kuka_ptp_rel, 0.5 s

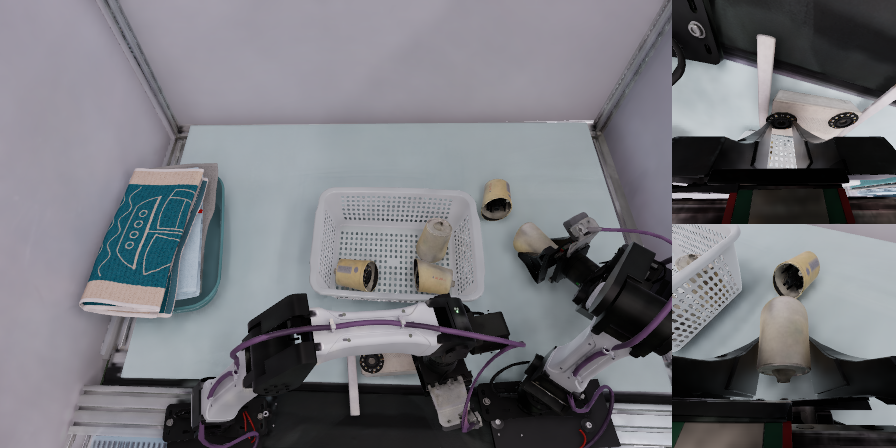R joints -43 95 19 42 -66 -28, 304 -381 51, 87 45 -21, 45 -89 -5, 63. L joints -83 125 104 -67 2 87, 85 -115 64, -3 -4 -100, -18 98 -4, 33. Camera -171 24 959, 54 3 -84, -5 -100 -6

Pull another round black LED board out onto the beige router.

R: PTP_REL {A1 0.16, A2 5.43, A3 -0.79, A4 6.44, A5 0.23, A6 -0.13}
R: GRIP(21.6)
L: PTP_REL {A1 -0.24, A2 1.25, A3 -0.78, A4 1.29, A5 -0.21, A6 -0.14}
L: GRIP(0.5)
